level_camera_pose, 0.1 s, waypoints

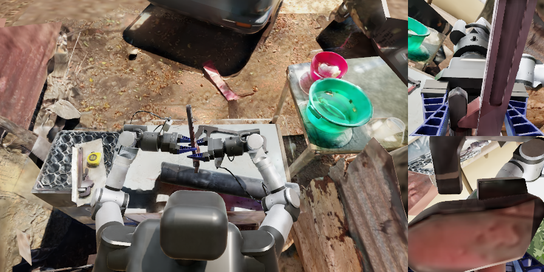R -62 906 382, -98 19 -8, -2 -47 -88, 79. L -38 875 398, 100 0 -3, -2 -53 -85, 56. Camera 1208, 0 89 45, 100 0 0
R485727346402519492498453412079 L490719350600500497498447415056

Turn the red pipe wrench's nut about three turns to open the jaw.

R481725346402516493499454411078 L491719349600500497497447415040
